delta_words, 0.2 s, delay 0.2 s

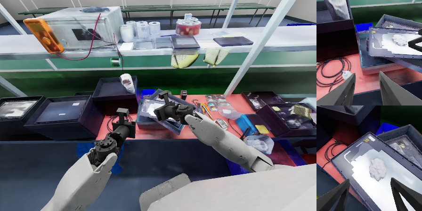R 3 472 352, -51 62 60, 81 10 58, 69. L -148 461 267, 13 52 84, 99 0 -15, 40. Base. Head -18 50. Camera 733, -1 78 63, 100 1 0

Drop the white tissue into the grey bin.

R right 0 tipaway 0 close 1 L right 0 tipaway 0 close 1 B513485517
